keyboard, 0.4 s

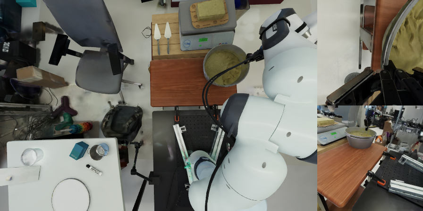R 477 735 322, -19 98 -2, -97 -20 -12, 5. Camera 844, -8 99 8, 100 8 0

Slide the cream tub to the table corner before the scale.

> a1 w1 z31
